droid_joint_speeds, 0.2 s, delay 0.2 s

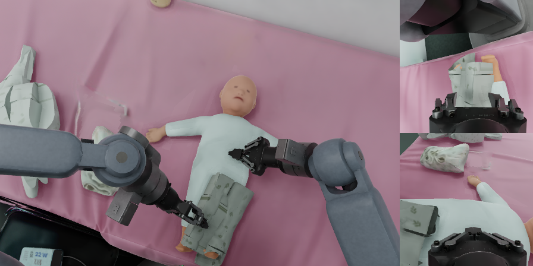R joints -42 55 1 106 -6 -24 -66, 414 -10 76, 13 71 -69, 98 -1 18, 0. L joints 147 31 -91 -131 29 -27 35, 222 33 98, -14 -51 -85, 22 82 -53, 59. Camera 121 1 934, 36 8 -93, 22 -97 0

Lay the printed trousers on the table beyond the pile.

[0.00, 0.00, 0.00, 0.00, 0.00, 0.00, 0.00, 1.00, 0.05, 0.05, 0.01, 0.02, 0.03, 0.05, -0.01, 0.42]
